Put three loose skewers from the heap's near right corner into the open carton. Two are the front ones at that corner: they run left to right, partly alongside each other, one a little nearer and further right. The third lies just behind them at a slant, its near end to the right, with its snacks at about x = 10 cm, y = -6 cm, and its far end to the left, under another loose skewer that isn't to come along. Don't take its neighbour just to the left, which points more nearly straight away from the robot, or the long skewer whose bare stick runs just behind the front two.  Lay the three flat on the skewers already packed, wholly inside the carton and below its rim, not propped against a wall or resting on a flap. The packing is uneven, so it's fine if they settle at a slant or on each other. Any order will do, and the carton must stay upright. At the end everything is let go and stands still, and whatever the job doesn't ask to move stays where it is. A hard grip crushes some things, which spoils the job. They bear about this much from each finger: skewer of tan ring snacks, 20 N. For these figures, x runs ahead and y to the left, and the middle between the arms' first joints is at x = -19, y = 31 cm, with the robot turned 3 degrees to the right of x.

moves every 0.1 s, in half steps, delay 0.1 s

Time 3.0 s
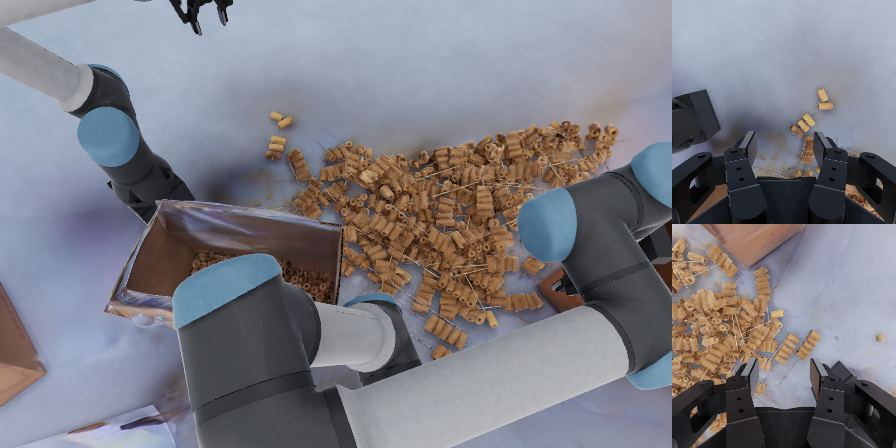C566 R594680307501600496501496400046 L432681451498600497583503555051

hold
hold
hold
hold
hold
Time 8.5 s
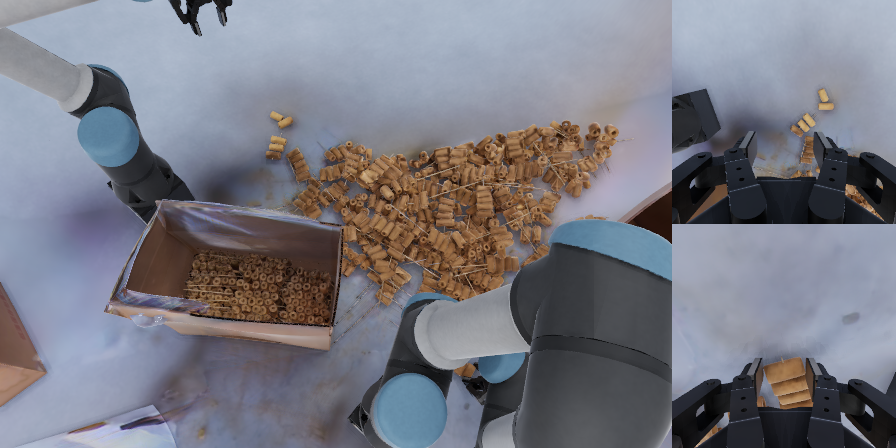C566 R581774276468592521427490432038 L432682451498600497583503555051

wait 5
R500488500
R500476500
R500466500
R500462500
R500470500
R501478499
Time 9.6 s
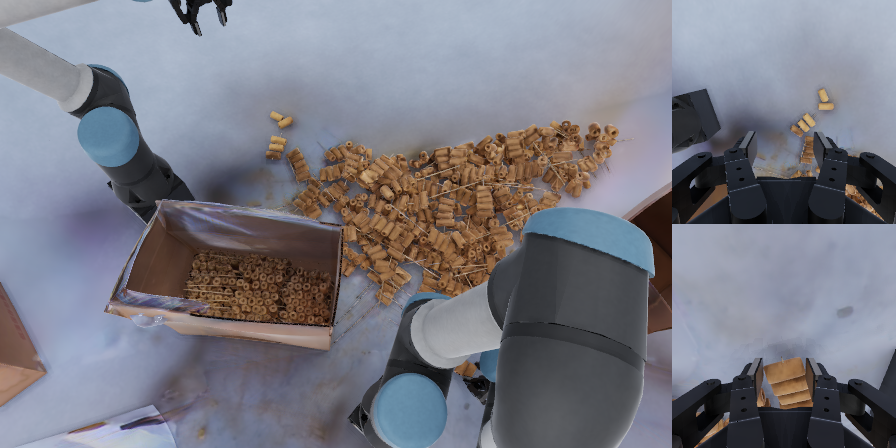C566 R581770276468592521427490432038 L432682451498600497583503555051

R501488499
R503494500
R503496500
hold
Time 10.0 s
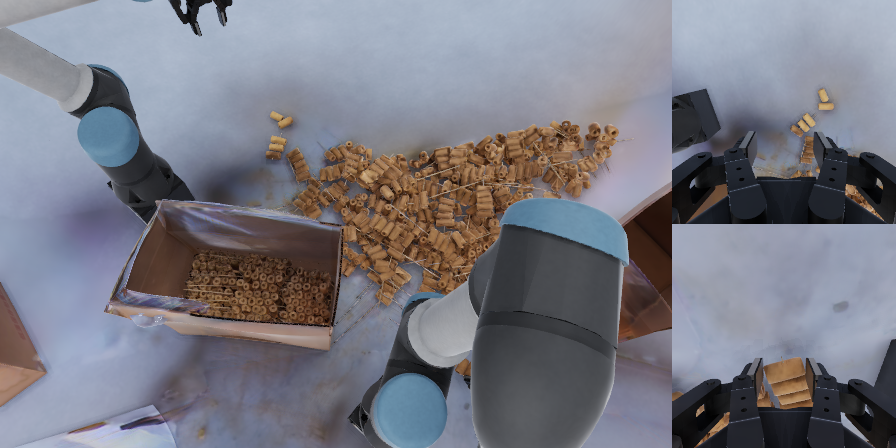C566 R581768276468592521427490432038 L432682451498600497583503555051

hold
hold
hold
hold
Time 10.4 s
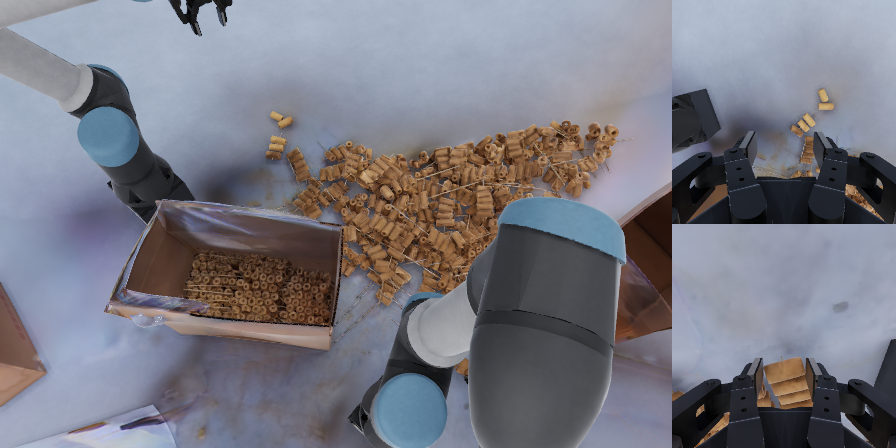C566 R581768276468592521427490432038 L432682451498600497583503555051

hold
R503498503
R512490513503500503500
R526476531506498503500
R539454554508498506500
R548430581511496506500
R551402608514496509500
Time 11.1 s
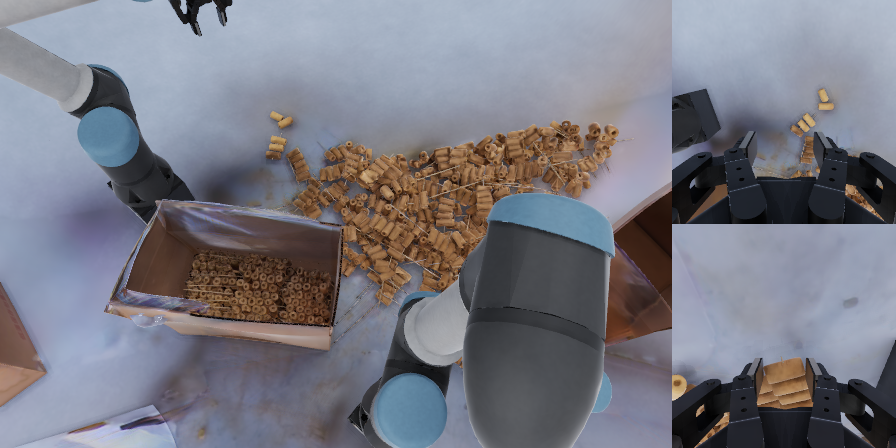C566 R586763282466591524428491431038 L432682451498600497583503555051

R545374635515494513500
R532346658515494516500
R510320676515492519500
R498354640511494517500
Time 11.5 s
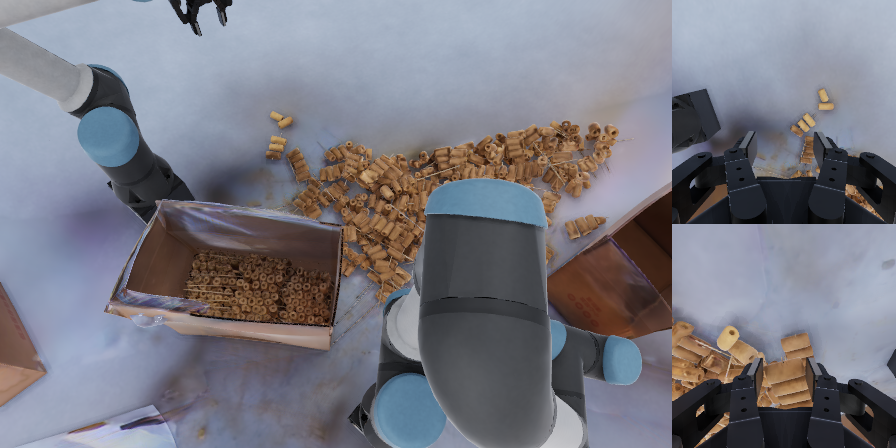C566 R590747299460587528430491429038 L432682451498600497583503555051

R477338643509494519500
R454328645508494520500
R433310649508494523500
R413304645506494521500
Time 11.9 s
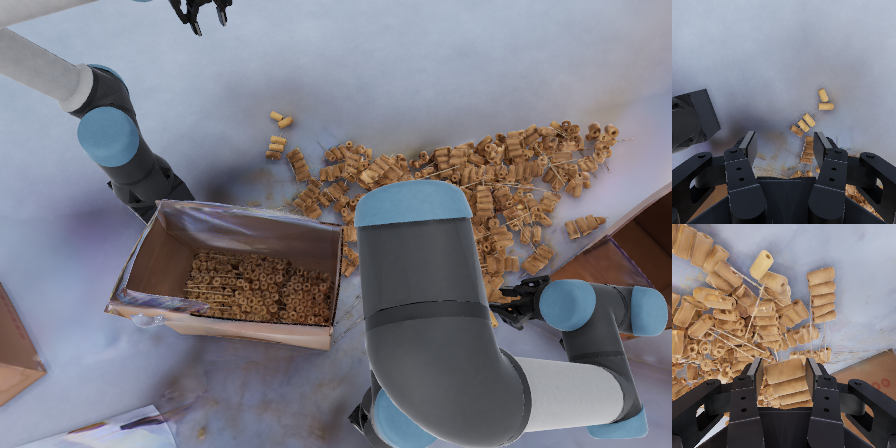C566 R588730315453583530433488427038 L432682451498600497583503555051

R404314629506494521500
R408338604503494519500
R425378575502496514500
R448420547501498510500
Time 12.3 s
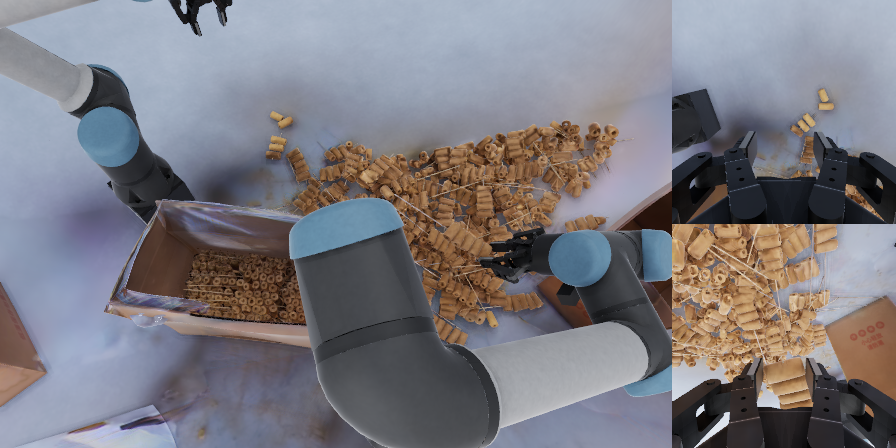C566 R577708330445578531436484425038 L432682451498600497583503555051

R469454526
R484476512
R493488504
R497494503
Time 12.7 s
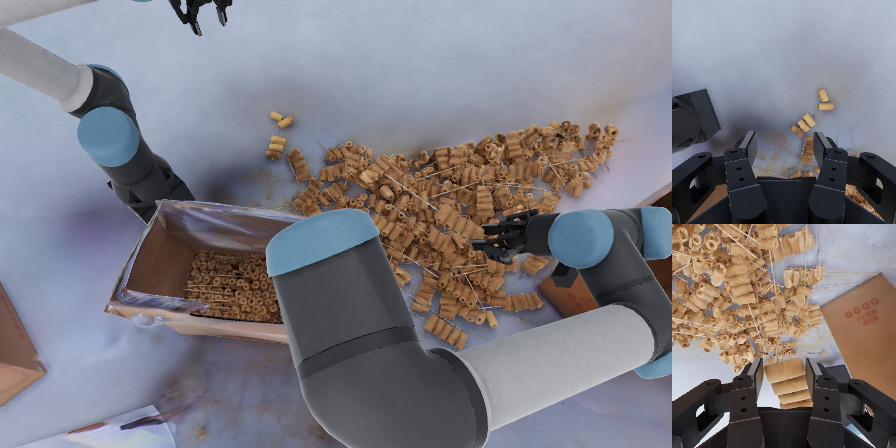C566 R573702333443576531436483425038 L432682451498600497583503555051

hold
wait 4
L510498499
L537488499500498503500
L579472495500494503500
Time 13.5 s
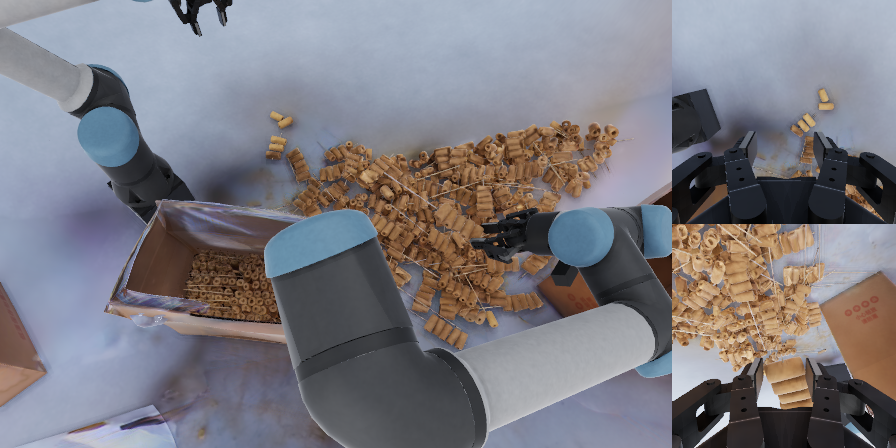C566 R573702333443576531436483425038 L433681451498600497583503555051

L632456487500490503500
L688444471501486504500
L741436449501484504500
L702450453501486504500
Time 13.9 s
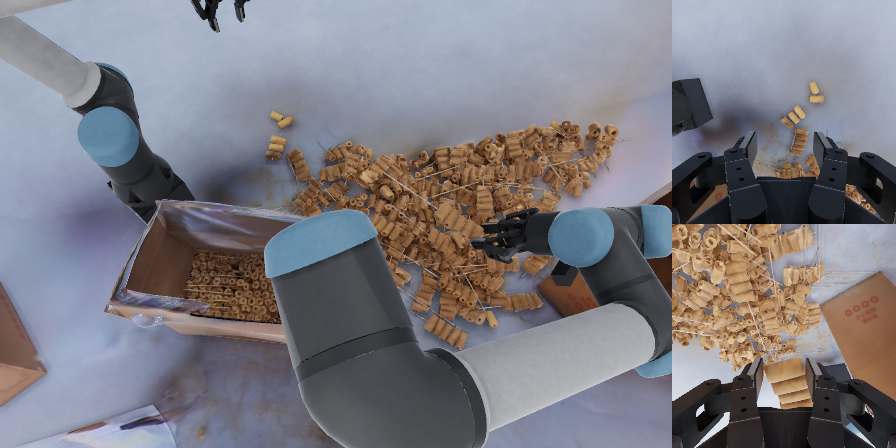C566 R573702333443576531436483425038 L449676450496600497581505559051

L734452426503484503500
L765460392503482503500
L718472406503486503500
L753480365503482503500
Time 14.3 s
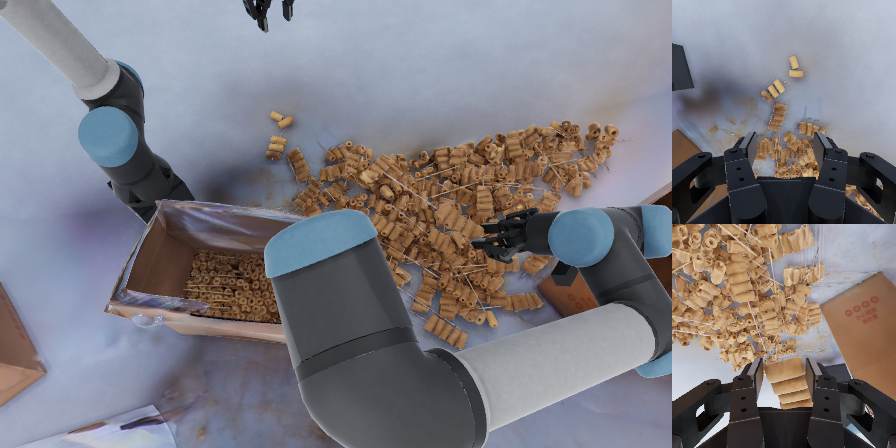C566 R573702333443576531436483425038 L478671440495600497576506564051

L687488393503488503500
L723498347503484503500
L667502377503488503500
L703514325503484503500
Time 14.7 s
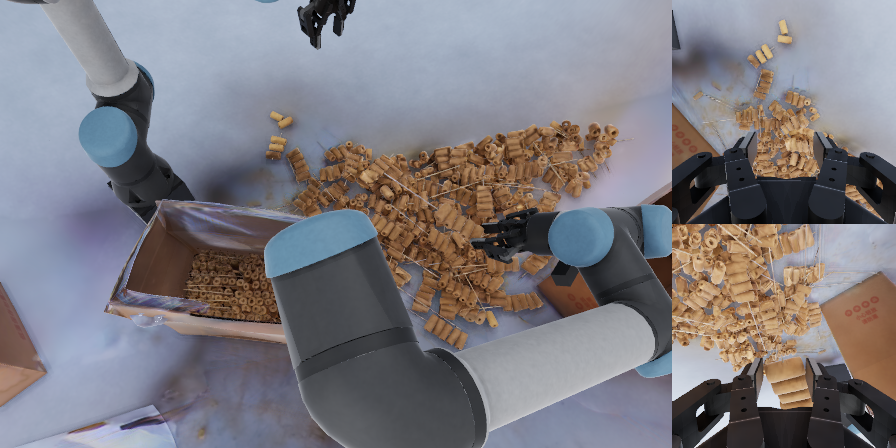C566 R573702333443576531436483425038 L504670425494600498572506569051

L653514359503488503500
L682528305504484502500
L637524344504488502500
L659542292504486502500
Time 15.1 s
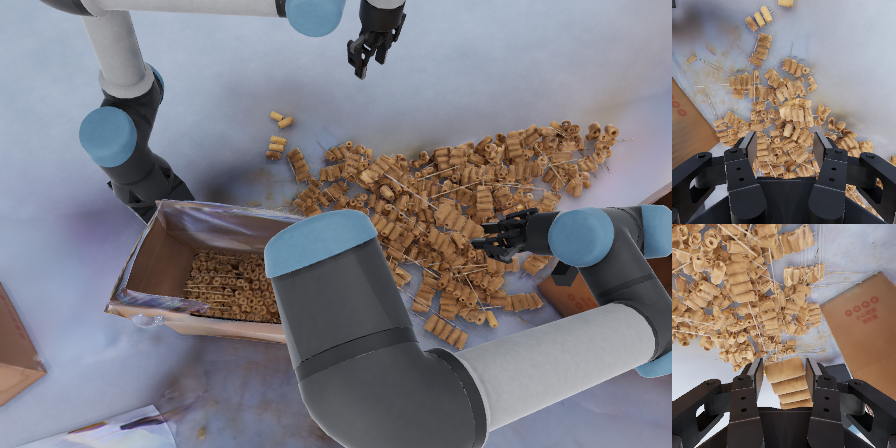C566 R573702333443576531436483425038 L527672403492600499568506573051

L619534337504490502500
L631550290504488502500
L629564256504486502500
L602554298504488502500
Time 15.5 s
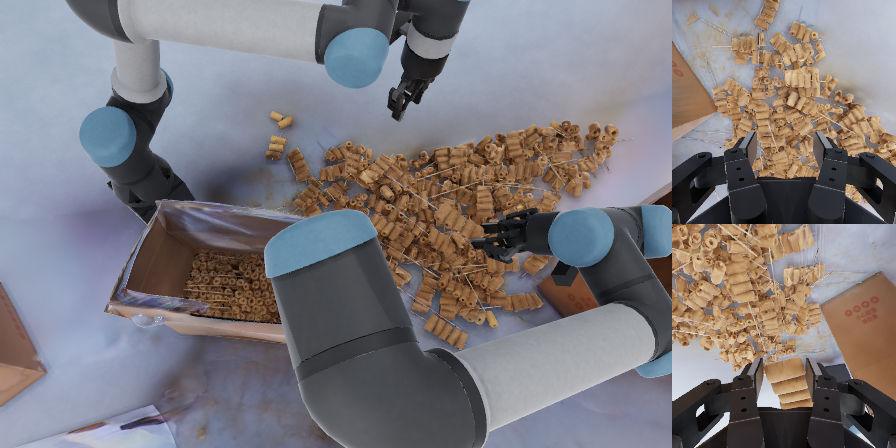C566 R573702333443576531436483425038 L540677383492600501564505576051

L594564280504486502500
L577566285504488502500
L565564299504488502500
L548552336503492500500
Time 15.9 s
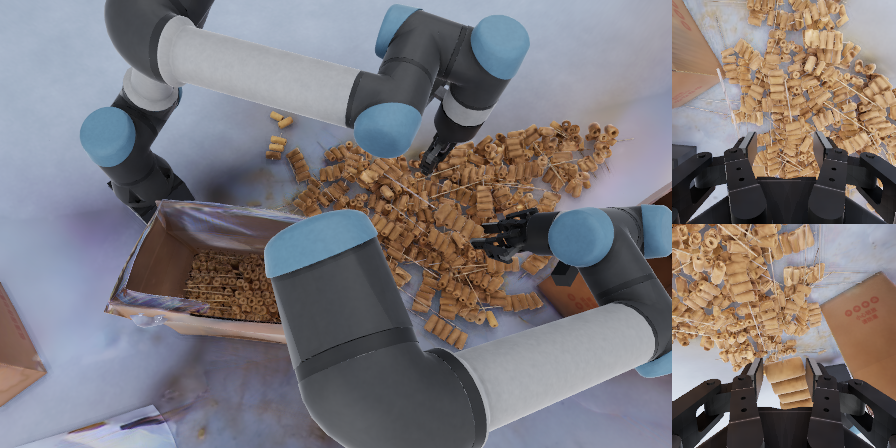C566 R573702333443576531436483425038 L552685357491600502560504580051

L530536388503494500500
L517522433
L509512465
L505506482
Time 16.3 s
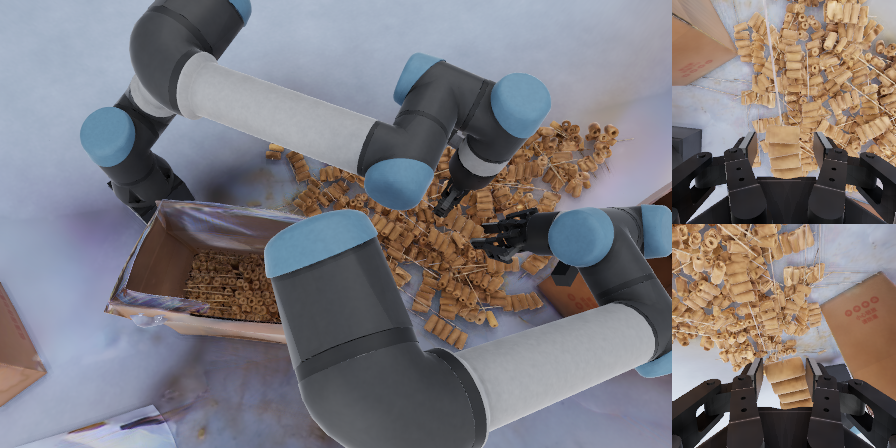C566 R573702333443576531436483425038 L555689344491600503558503581051

L503502492
L502502496
hold
hold
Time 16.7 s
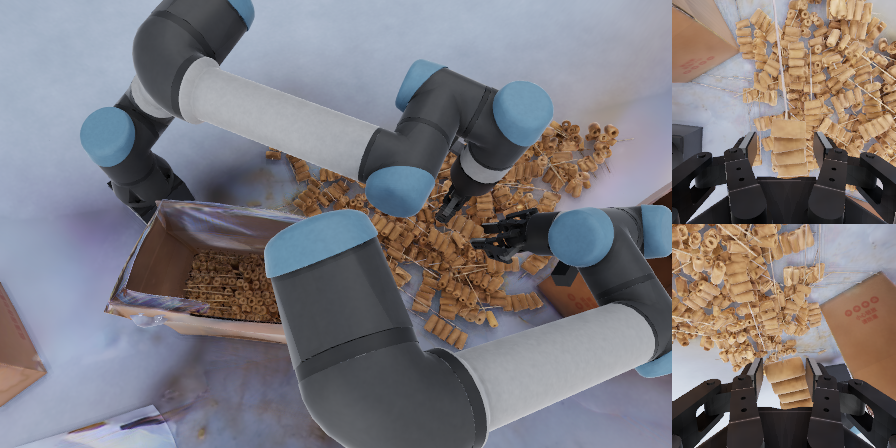C566 R573702333443576531436483425038 L555689342491600503558503581051

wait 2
L498528504
L493582510
L488608514497500500500
L488594514
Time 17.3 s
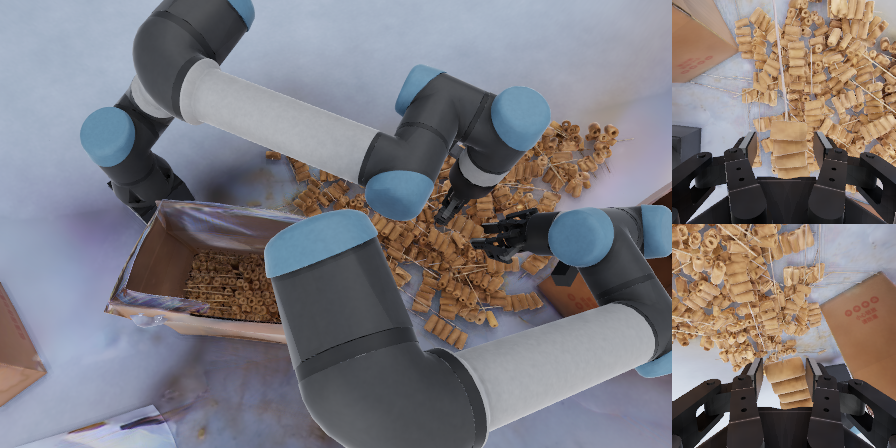C566 R573702333443576531436483425038 L555695343490599503558503581051

L491564511
L494534508
L497514506
L497504506
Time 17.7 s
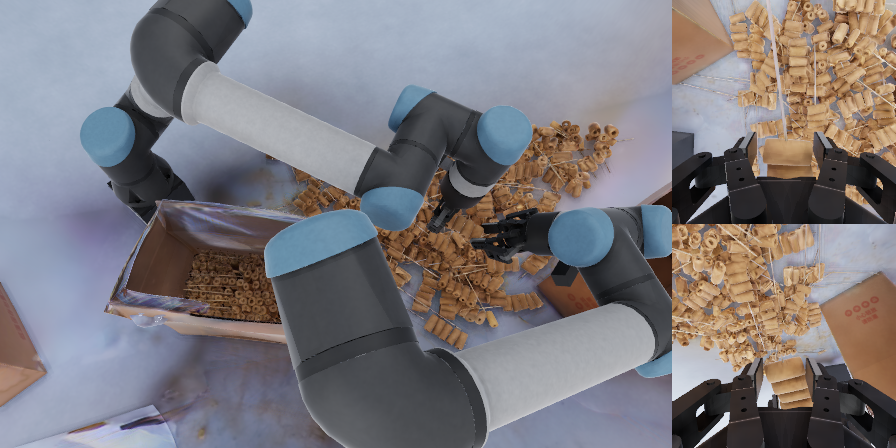C566 R573702333443576531436483425038 L554703343490600502558504581051

L498498504
L498496504
L500496503
L499496501
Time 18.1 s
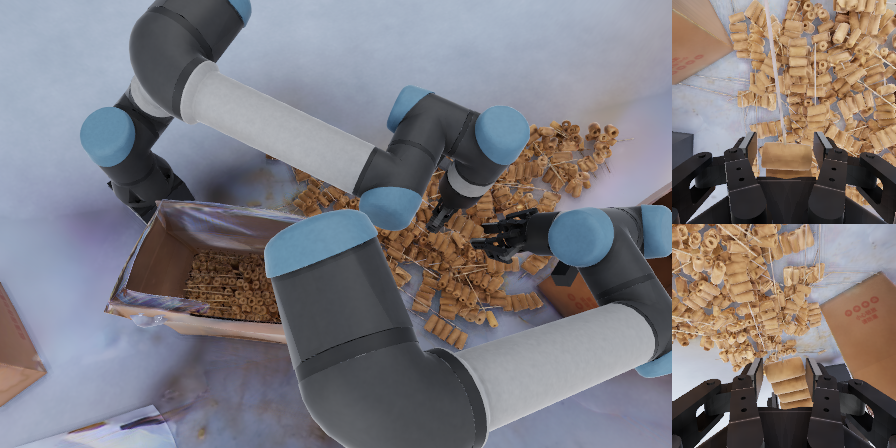C566 R573702333443576531436483425038 L554704344491600502558504581051

hold
hold
hold
hold
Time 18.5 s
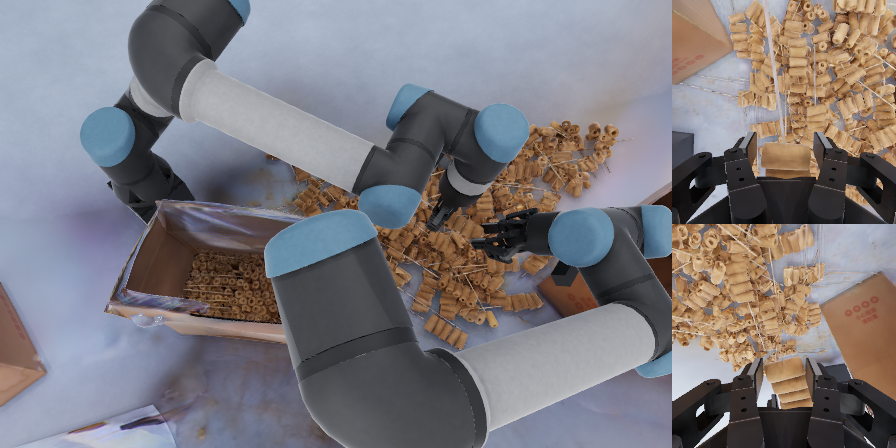C566 R573702333443576531436483425038 L554703344491600502558504581051

L501500499500500500483
L501500499500500500483
L501500499500500500483
hold
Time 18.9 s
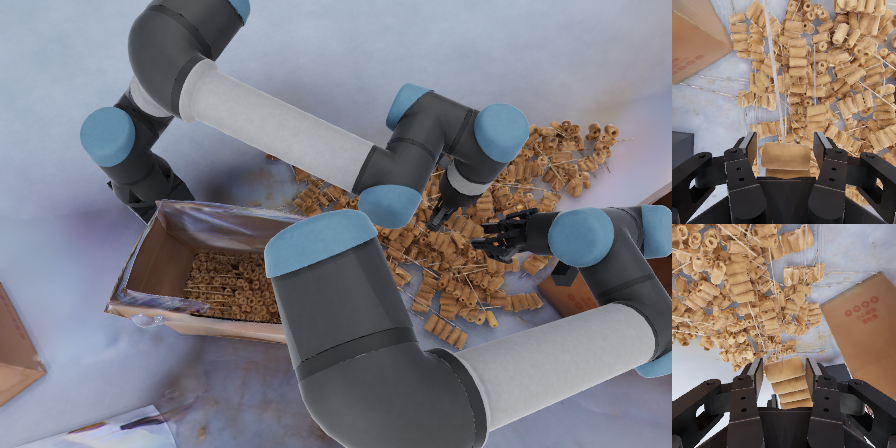C566 R573702333443576531436483425038 L554703344491600502558504581042

L500502500500500500492
hold
hold
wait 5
R500500500500500500540
